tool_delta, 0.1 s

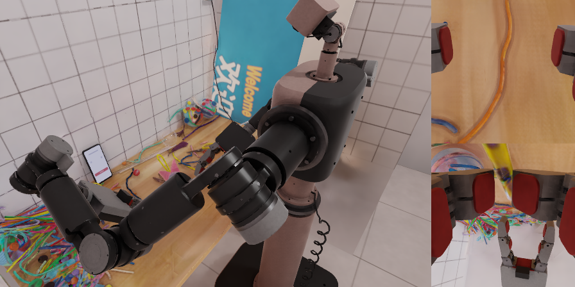R -64 711 793, -70 58 -41, 55 8 -83, 14. L -216 711 615, 45 77 45, 71 0 -70, 106. Camera 788, 0 56 83, 100 0 0

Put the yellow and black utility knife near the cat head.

R526549511493501501499 L500500500500500500501
